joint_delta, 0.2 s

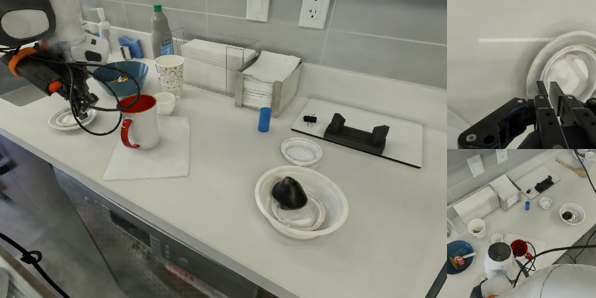R joints 10 1 16 -153 33 158 -4, 388 204 42, 0 25 -97, -1 97 25, 12. Camera 84 -421 396, 66 41 -63, 52 -85 0

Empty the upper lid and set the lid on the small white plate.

R500493499497495494505502
